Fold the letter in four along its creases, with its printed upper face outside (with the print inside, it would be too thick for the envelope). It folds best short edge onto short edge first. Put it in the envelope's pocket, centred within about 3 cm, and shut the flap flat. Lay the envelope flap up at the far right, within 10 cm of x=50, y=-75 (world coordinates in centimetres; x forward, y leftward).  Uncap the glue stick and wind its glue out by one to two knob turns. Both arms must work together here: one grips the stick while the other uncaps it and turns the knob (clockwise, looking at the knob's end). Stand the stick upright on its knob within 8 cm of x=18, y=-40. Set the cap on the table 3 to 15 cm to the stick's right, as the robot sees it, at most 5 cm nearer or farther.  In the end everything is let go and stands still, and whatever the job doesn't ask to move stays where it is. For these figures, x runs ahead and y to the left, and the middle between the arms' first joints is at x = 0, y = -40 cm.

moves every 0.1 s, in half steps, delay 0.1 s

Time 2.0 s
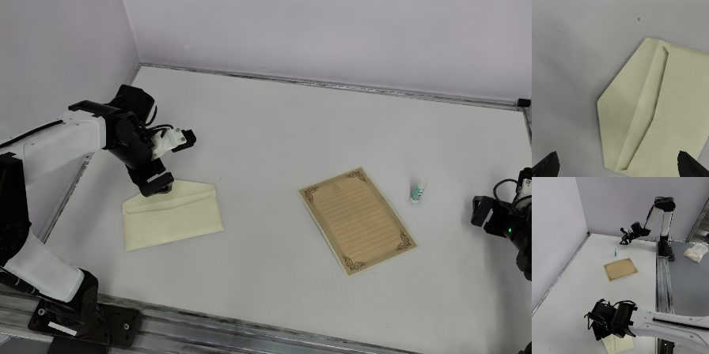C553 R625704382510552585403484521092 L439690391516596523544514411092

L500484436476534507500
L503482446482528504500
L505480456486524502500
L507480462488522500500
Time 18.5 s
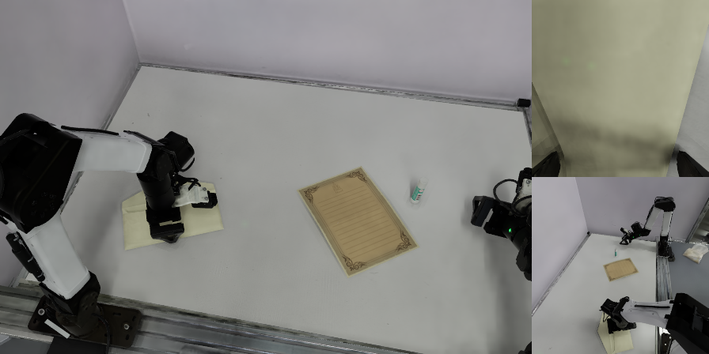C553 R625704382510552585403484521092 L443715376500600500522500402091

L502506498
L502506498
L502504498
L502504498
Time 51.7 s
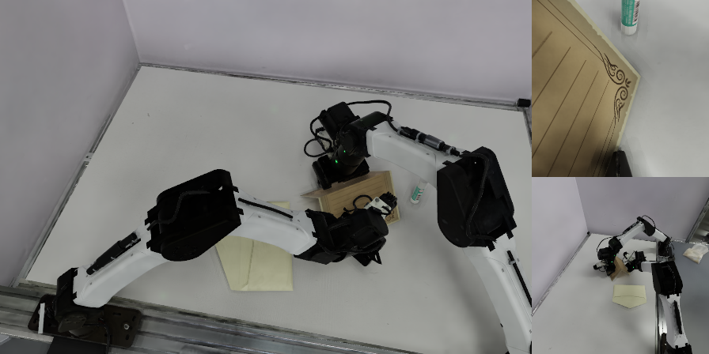C553 R538714405491596526408501461068 L557713370556565551567501425000

R515484450464500487500 L514488500500474494500
R519484447466500487500 L514488500500476494500
R517484450468502489500 L512488500500480494500
R517484454478502493500 L512488498500482492500
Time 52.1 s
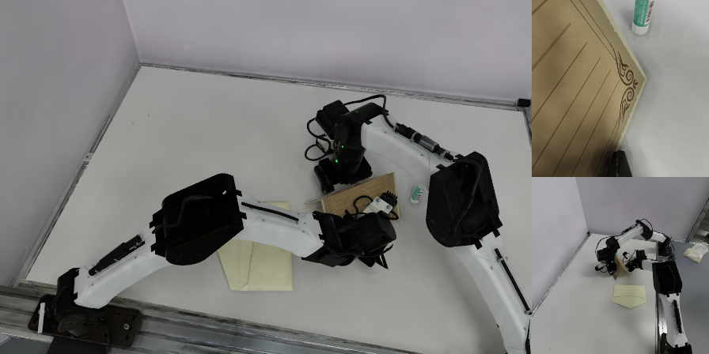C553 R540715400497599511408501461068 L557713370550566556573502432000

R513482464486502496500 L514488498500484492500
R511482468494502500500 L514488498502486492500
R511482470 L514488498502486492500
R509482472 L514488498502488492500
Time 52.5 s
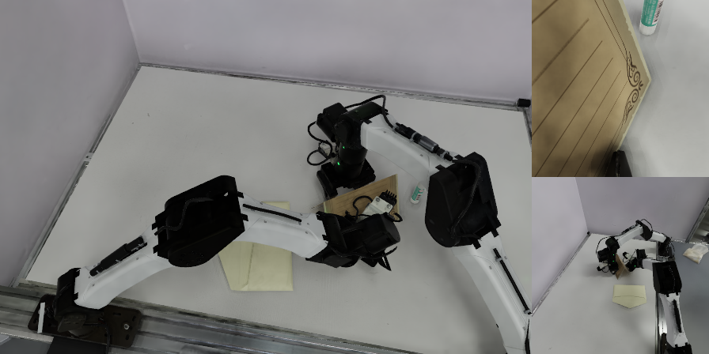C553 R542715394500600503408501461068 L556713370547567558577502436000

R504482482 L516488498502488492500
R498482492 L516488498502490492500
R496480498 L516488498502492492500
R494480502 L514488498502494492500
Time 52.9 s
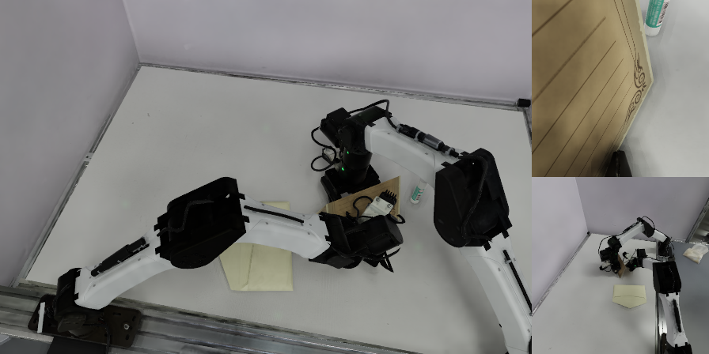C553 R544715392500600502408501461068 L557713370545567559579502438000

R494480502 L512488496502496492500
R494480502 L512488496500498494500
R494480502 L510490496
R494482502 L510490498
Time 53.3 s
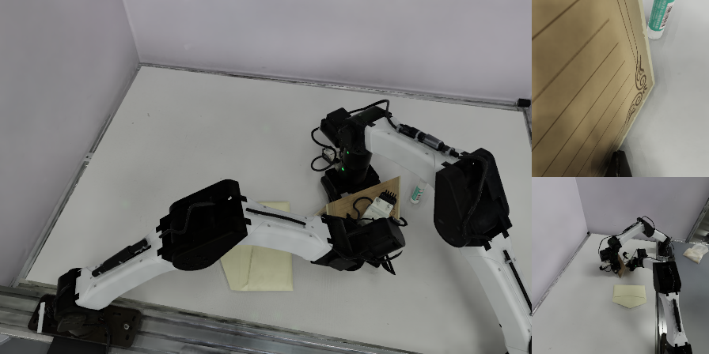C553 R544715392500600502408501461068 L557713370544566561581501441000

R494482502 L508490498
R494482504 L508490498
R496482506 L508490498
R496482508 L508490498
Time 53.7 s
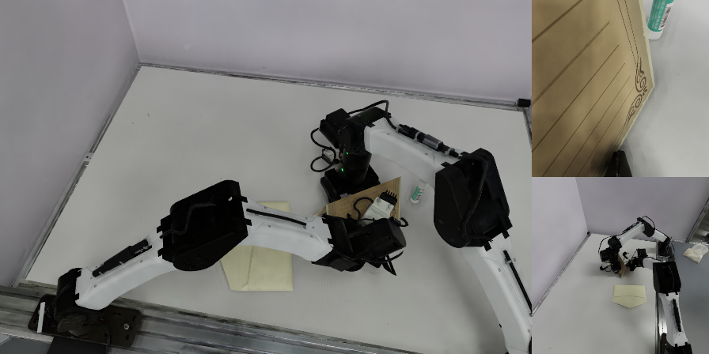C553 R543715391500600502408501461068 L557713370544566561581501441000

R498482508 L506490500
R500484508 L504492500
R500484508 L504492500
R500490508 L502492502
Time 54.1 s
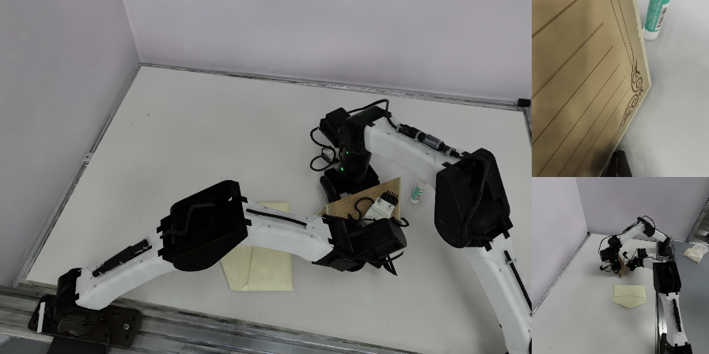C553 R543714391500600503408501461068 L558713370545566561580500440000

R500496506 L502492502
L502494502
L502494502
L502494502
L502494502
L502494502
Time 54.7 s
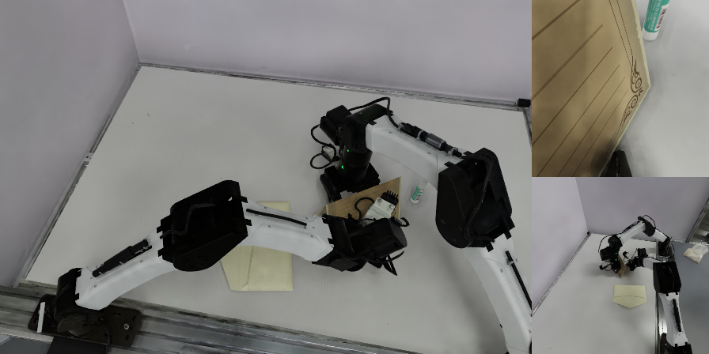C553 R542712392499600504408500462068 L558713370545566561580500440000

R500504500 L502494502
R500506498 L502494502
R502506498 L502494502
R502506498 L502494502
R500478506 L498484490
R496448512 L495472478
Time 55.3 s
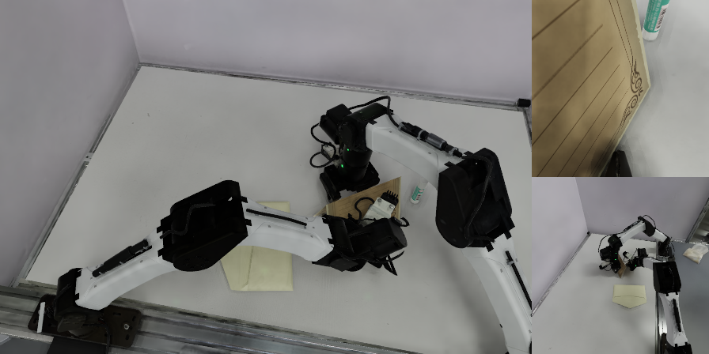C553 R542711392499600504408500462068 L558713370545566561580500440000

R491430520 L491464468
R502432508500498498500 L481458461504506496500
R518446486496498496500 L469452461506508492500
R531460473494498496500 L463454469508510490500
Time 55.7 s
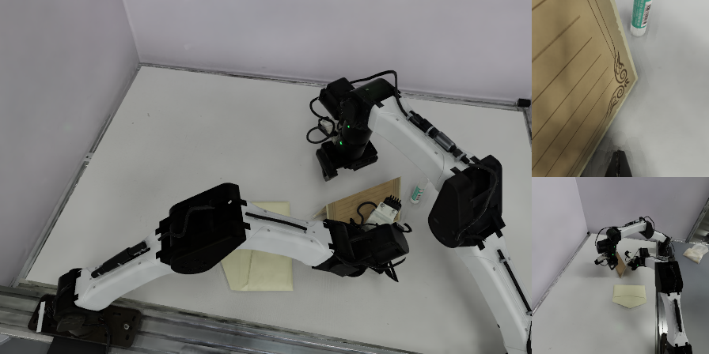C553 R539697398494599511408499462068 L558712365547566559579500438000

R543444479496488506475 L465452477510512484500
R552420487498480518475 L465454477514514482500
R552422495499478520483 L469462479512514484500
R558428502497472526477 L467458475512518482500
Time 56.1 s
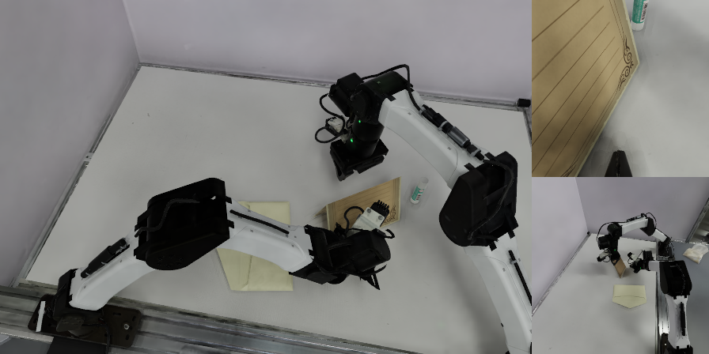C553 R545688395490599508410494458044 L550709361552562559575499434000

R558448496493464528478 L465454473515520480500
R558460484491456532464 L451454471515524480500
R561458480493454538477 L449450471517526476500
R557454470499452542488 L453448477517526474500
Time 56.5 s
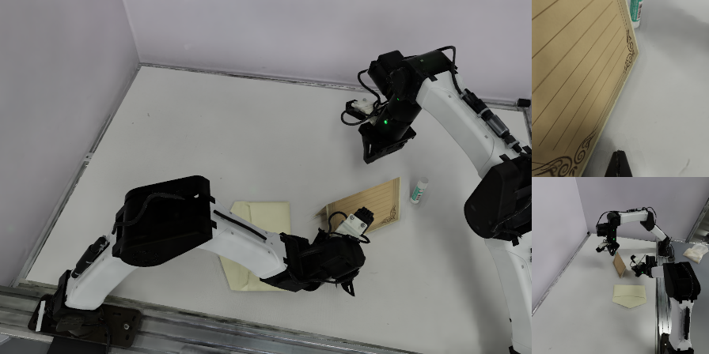C553 R555682395476597502418481447000 L542706357561556557569499427000

R547450465503452546500 L450448483517526474500
R539460457505452548500 L450448493515528474523
R531466459509454552500 L448448503517528474523
R529480453507456552500 L450450517517528474540
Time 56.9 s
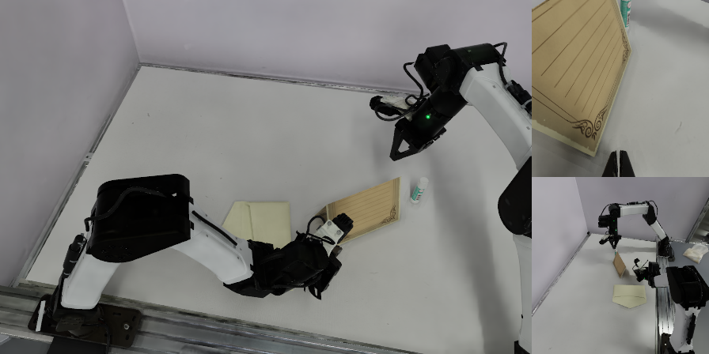C553 R564676391460592497431468435000 L534704354570549552560498420012

R525484451507460554500 L451452533517526474529
R521488449508464556500 L455456543517526474540
R518492442510468556500 L459458545517528474533
R514496438510474558500 L467460547519530474535
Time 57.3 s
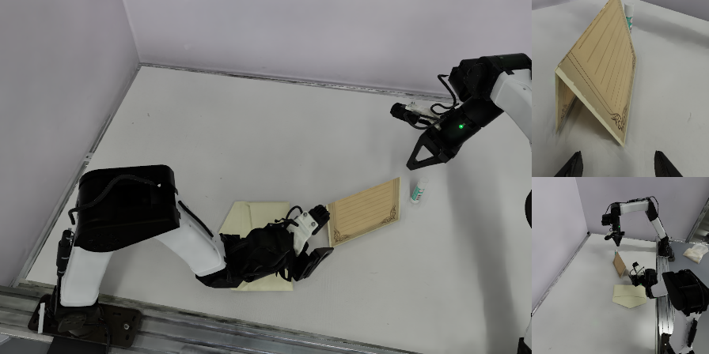C553 R570675384442581489450454426000 L526701360578540547552498415064

R512498438512478558500 L471462547519532474520
R508502442511484554500 L481468526517526480510
R503506448509490548500 L488484504510520488500
R499506456507494542500 L492504484506516496500
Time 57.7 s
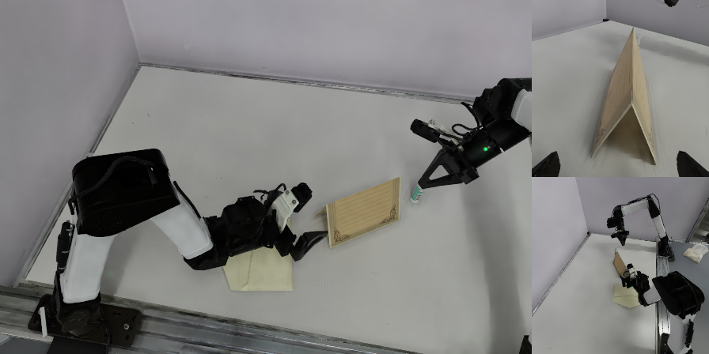C553 R574678374427566483467445423000 L523694370586527543545499411091

R497502464503498534500 L493516478502512502500
R497500472501500528500 L488522484502508504500
R499498476499502522500 L486526486500506506500
R499498478498504518500 L486524490500504506500
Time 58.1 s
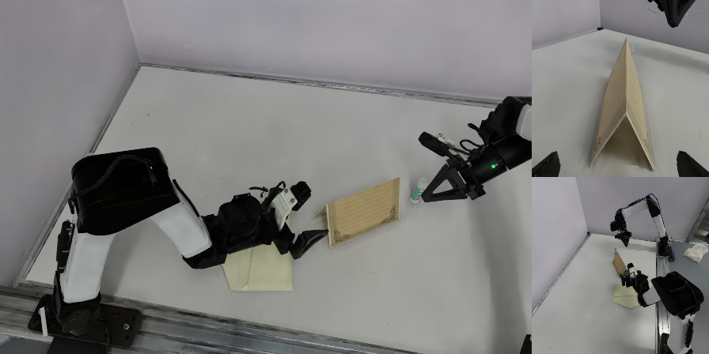C553 R574680368420557481476441423000 L523693368588525540541499409091

R499498478496504516500 L492514494
R499498478498504516500
R501498478502506518500
R501498480504506518500
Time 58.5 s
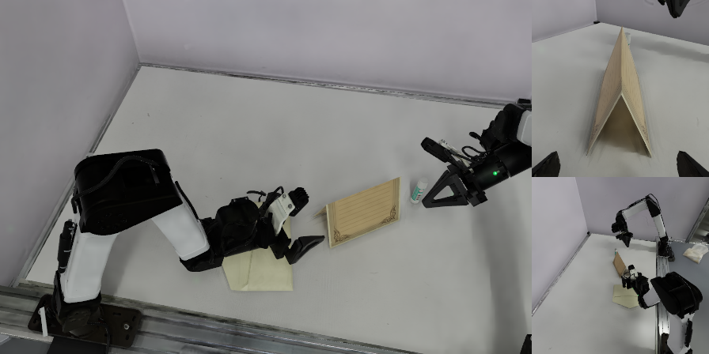C553 R575681365418553480478438425000 L522696367588527538540500408091

R500496486506506516500
R498492496508504514500
R496492498506504512500
R496494498504504510500
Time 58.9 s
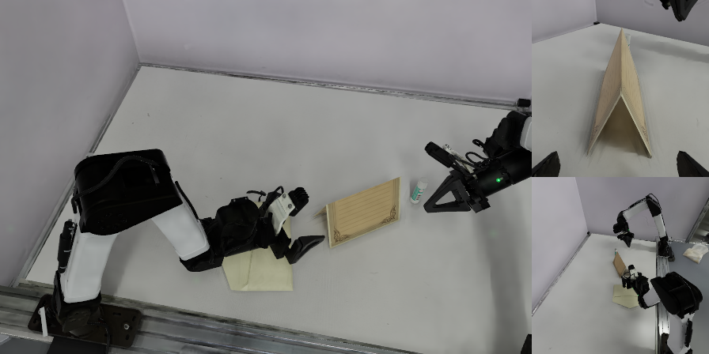C553 R575682364416551482479438424000 L522695367588527538540500408091

R498494496502504510500
R498494496502502508500
R500494500
R498496500
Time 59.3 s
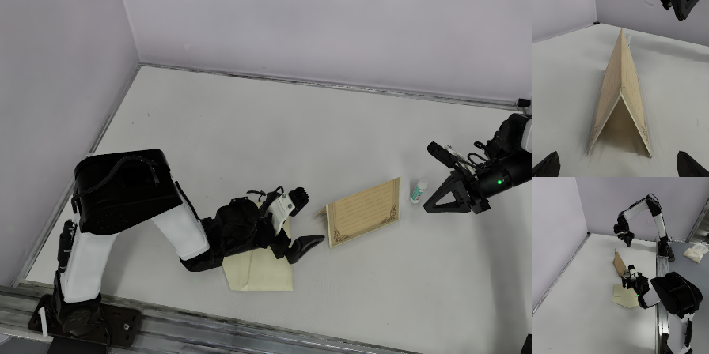C553 R575681364414548484481439423000 L522695367588527538540500408091

hold
hold
R500500496
R500500496
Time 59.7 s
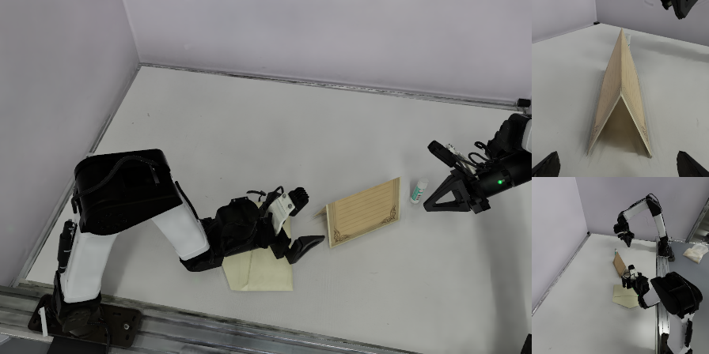C553 R575681364413547484481439423000 L522695367588527538540500408091

R500500496
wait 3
L522504509
L544508517500502500500
L559512522
L565512524
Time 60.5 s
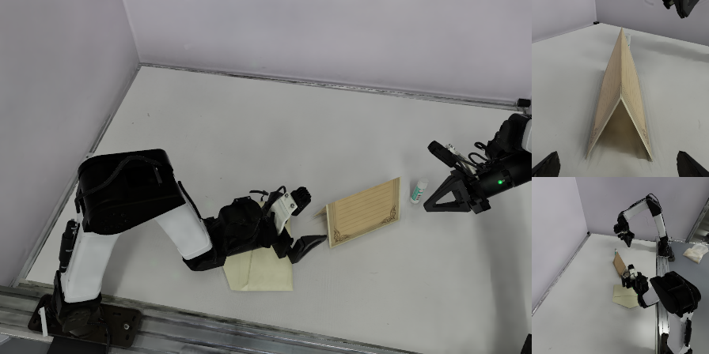C553 R575681364413547484481438424000 L524696368589526538540500408091

L554510517
L546508515
L536506513
L530504509
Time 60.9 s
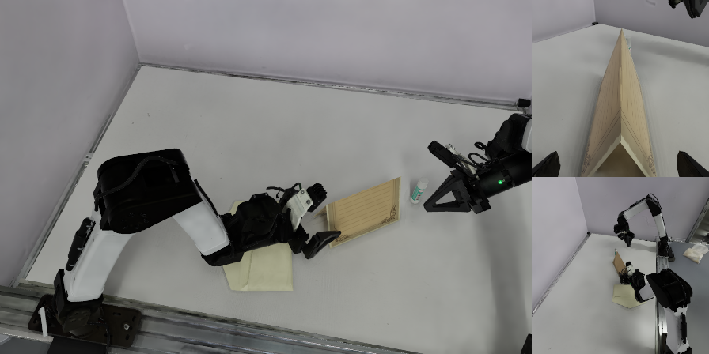C553 R575681364413547484481438424000 L531698371589526538540500408091

L520504507
L516502504
L512502502500502500480
L512504502500502498480
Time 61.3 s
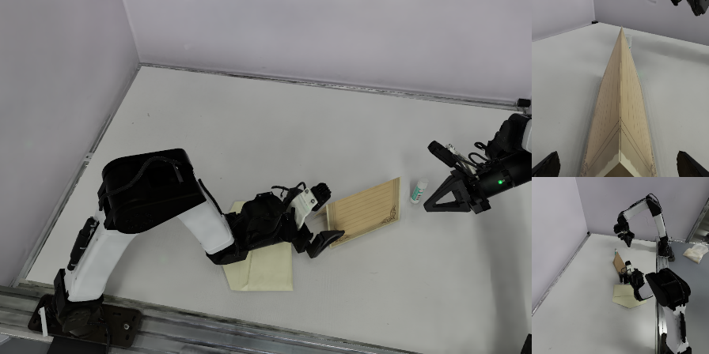C553 R575681364413547484481438424000 L533699372588527538540500408088

L514504502500502498465
L514506502500502498478
L514500502500502496471
L514496502500502496484
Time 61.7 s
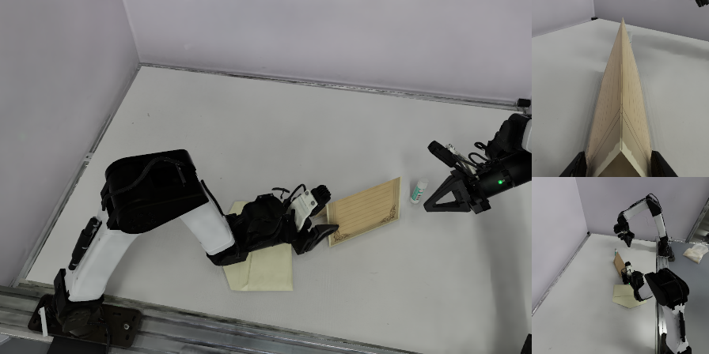C553 R575681364413547484481438424000 L533701372588528538540500408048

L514496502500502496474
L514496502502502496484
L514492502502502496470
L516492502502502494479
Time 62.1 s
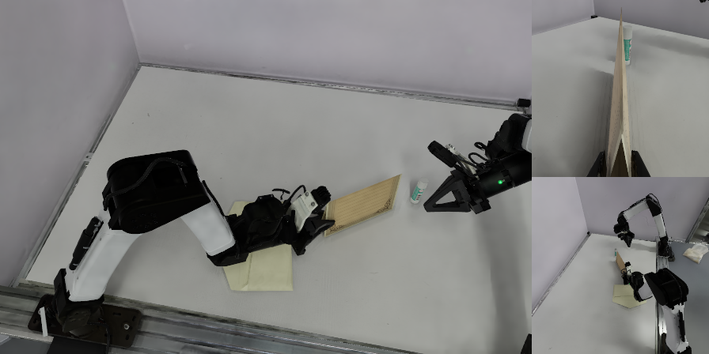C553 R575681364413547483481438424000 L532702372588529538540500408010

L516488502502502494490
L516488502502502494500
L514488502
L508488500
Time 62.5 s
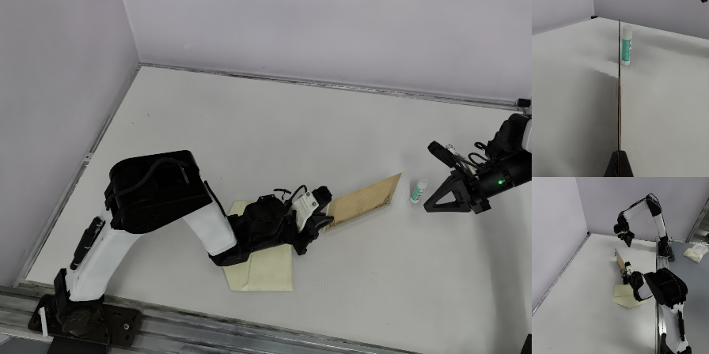C553 R575681364413547483481438424000 L533702372588528538540500408001

L506492498
L502494498
R488506500 L502486498500514498499
R476512501 L502478498500528500499
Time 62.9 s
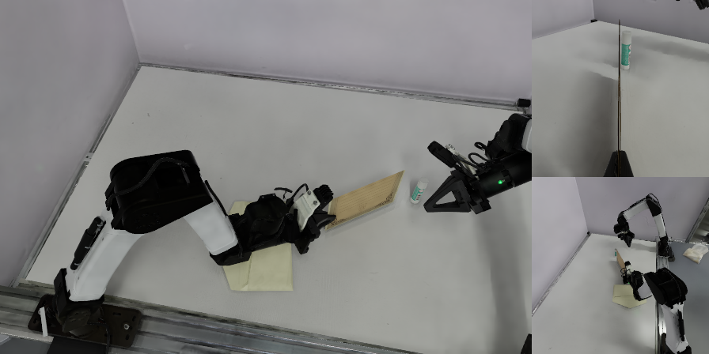C553 R575681364413547483481438424000 L534701372589527537539500408001

R468516503 L502468494502538500499
R464516509 L500462498502540500499
R468512511504504502500 L500460494502536502499
R474508515504506502500 L502458486502532500499
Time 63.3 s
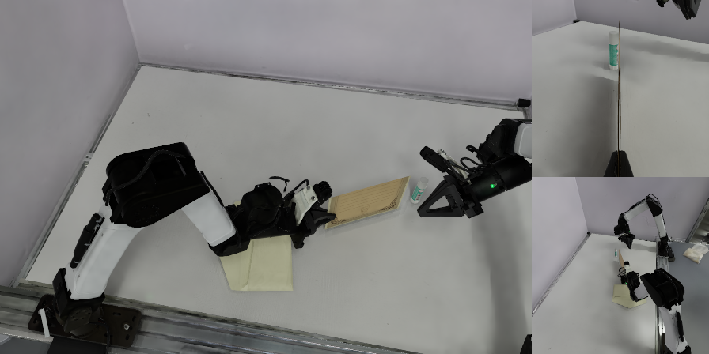C553 R571683362414548481481437425000 L534700372593527524526499403001

R476504517506506504500 L504458484504526500499
R476502517506506504500 L500462488502522500499
R474502515506504506500 L498466492502520500499
R478500515506504506500 L498466496502516500499
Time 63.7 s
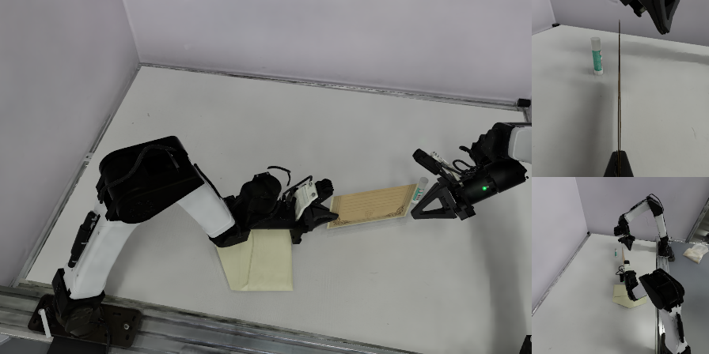C553 R569685362415550482479437425000 L535698370595527513514499401001

R482496516506504508500 L498464498502514500499
R486494516506504508500 L498464498502514500499
R488492514504504508500 L498466498502512500499
R488490514504504508500 L496468502502508500499
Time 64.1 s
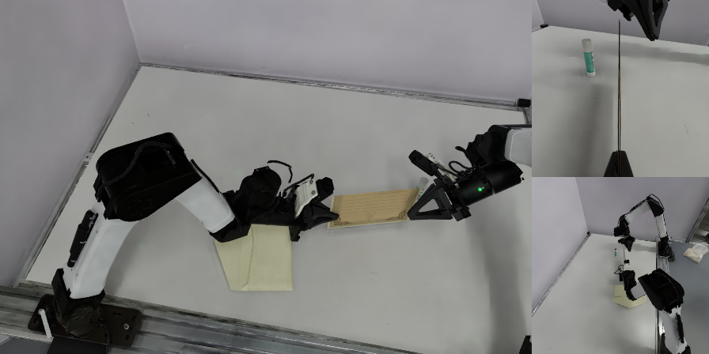C553 R568686362415550483478438425000 L535697370596527506507499400001

R488490512504502508500 L496472500
R490490510504502508500 L496472500
R494494508504502506500 L496470502
R498496506 L496472504
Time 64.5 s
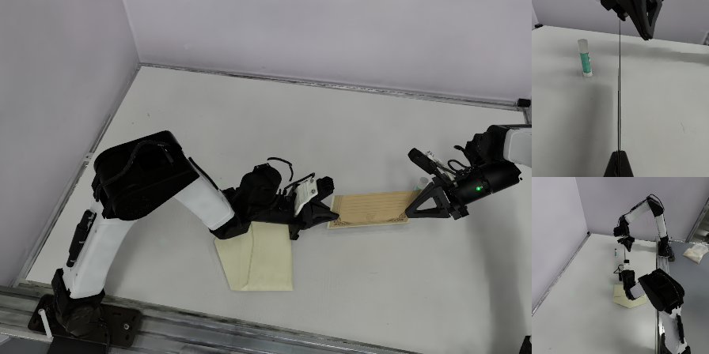C553 R566685363414548484479438425000 L535696370596528504504499400001

R500498504 L498484504
hold
L498512500
L500510498
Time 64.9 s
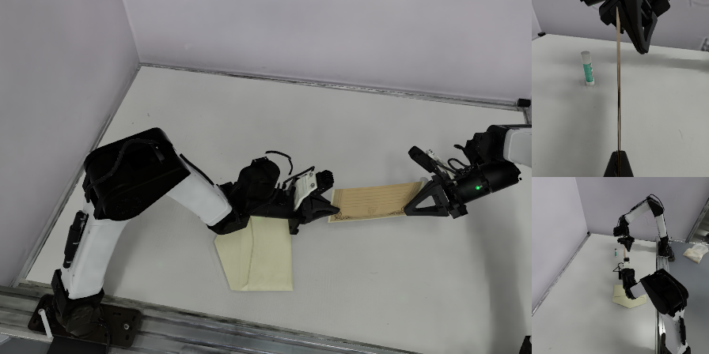C553 R566685364413547485480438424000 L535692370596527504504500400001

L500508500
L500506500
L500506500
L500506500
L500506500
L500506500
L500506500
L500504500
L500504500
L500504500
L500504500
L500504500
L500504500
L500504500
hold
